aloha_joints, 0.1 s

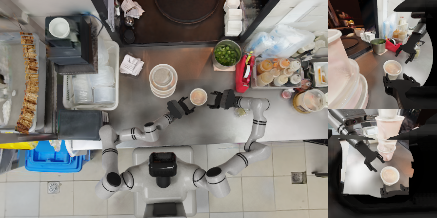R joints 28 74 -81 -62 -90 -95 106, 383 -283 100, 20 55 -81, 94 -34 0, 62. L joints -56 -113 129 100 155 60 -212, 365 -159 101, 45 -65 -61, -82 -57 0, 62. Camera 201 -3 1537, 10 -1 -100, -4 -100 1
[-0.970, -1.972, 2.244, 1.742, 2.702, 1.039, -3.701, 1.00, 0.488, 1.293, -1.406, -1.088, -1.575, -1.651, 1.854, 1.00]

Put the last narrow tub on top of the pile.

[-0.967, -1.972, 2.247, 1.739, 2.702, 1.034, -3.705, 1.00, 0.488, 1.293, -1.406, -1.087, -1.575, -1.651, 1.853, 1.00]
